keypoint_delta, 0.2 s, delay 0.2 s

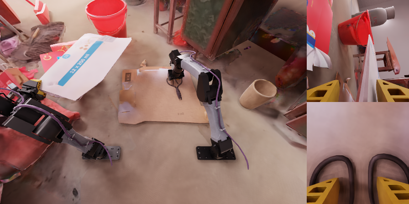R 142 743 637, -5 96 27, 99 1 15, 38. L -579 524 417, 15 8 99, 21 -98 5, 37. Camera 770, -1 86 51, 100 1 0

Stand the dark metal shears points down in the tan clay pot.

R502501500505500499496500497 L500500500492536498508464502
